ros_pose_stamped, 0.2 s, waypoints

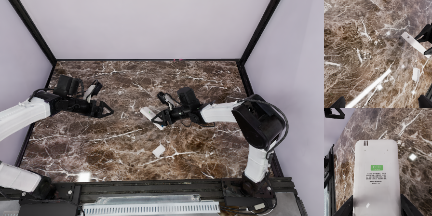R 299 -35 75, 5 87 -50, 63 -41 -66, 55. L 309 190 131, 22 -66 -72, -42 -73 54, 92. Camera -114 -30 838, 52 -3 -85, -3 -100 2
right_pose: {position: {x: 0.2995, y: -0.0346, z: 0.0748}, orientation: {x: -0.818, y: -0.279, z: -0.188, w: 0.466}}
right_gripper: {position: 0.0545}
left_pose: {position: {x: 0.3086, y: 0.1900, z: 0.1308}, orientation: {x: 0.913, y: -0.164, z: 0.179, w: 0.329}}
left_gripper: {position: 0.0917}

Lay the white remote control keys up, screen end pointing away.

right_pose: {position: {x: 0.2975, y: -0.0099, z: 0.1181}, orientation: {x: -0.780, y: -0.182, z: -0.200, w: 0.565}}
right_gripper: {position: 0.0375}
left_pose: {position: {x: 0.3160, y: 0.1652, z: 0.1469}, orientation: {x: 0.869, y: -0.135, z: 0.137, w: 0.457}}
left_gripper: {position: 0.0913}
